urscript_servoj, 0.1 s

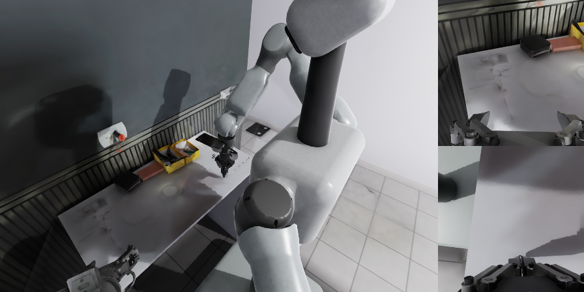R joints 64 72 -120 116 79 -33 -21, 351 -100 17, 0 0 -100, 99 15 0, 4. L joints 135 -49 -112 -122 -51 35 50, 285 456 205, 73 -31 -61, -37 -93 3, 89. Camera -103 470 796, 51 -59 -63, -76 -66 1
servoj([1.1207, 1.2564, -2.0910, 2.0239, 1.3715, -0.5777, -0.3588]) # right
rq_move(243) # right
servoj([2.3574, -0.8509, -1.9600, -2.1289, -0.8982, 0.6172, 0.8742]) # left
rq_move(0) # left

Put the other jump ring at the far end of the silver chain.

servoj([1.1363, 1.3127, -2.1388, 2.0221, 1.4164, -0.5190, -0.3338]) # right
rq_move(255) # right
